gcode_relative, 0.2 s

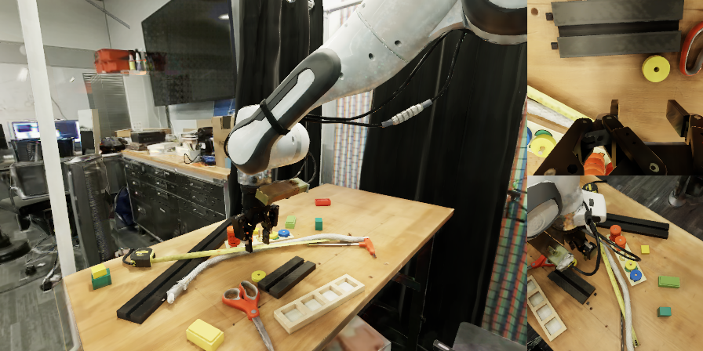R 602 73 71, -1 1 -100, 0 100 1, 52. Camera 130 478 406, 71 -66 -24, -69 -73 -4

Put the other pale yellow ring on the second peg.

G91 G1 X-8.7 Y12.9 Z-9.7 A0.1 B0.0 C-7.3 S50.7
